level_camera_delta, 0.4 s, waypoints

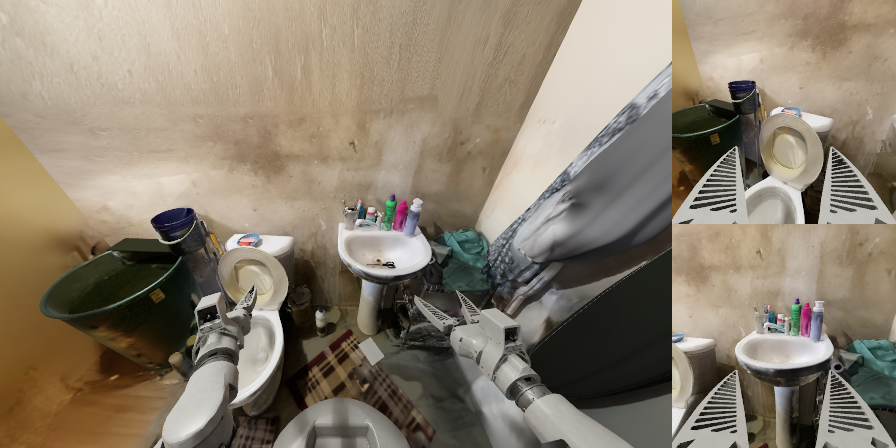R 302 487 349, -13 26 96, 99 0 14, 119. L -307 476 348, -40 34 85, 91 0 42, 119. Base. Camera 619, 0 54 84, 100 0 0

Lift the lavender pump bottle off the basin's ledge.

R500500500 L500500500 B521499500
